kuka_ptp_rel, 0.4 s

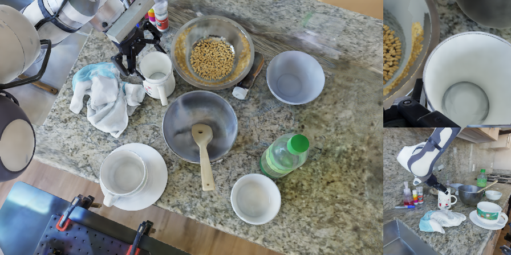R joints 26 40 -14 -91 -30 104 -49, 615 2 286, -18 -68 -71, -97 25 1, 89. Camera 256 -247 1145, 26 10 -96, 36 -93 0

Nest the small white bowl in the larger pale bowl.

PTP_REL {A1 0.88, A2 0.79, A3 1.42, A4 5.30, A5 1.00, A6 -5.05, A7 -0.18}
GRIP(84.7)
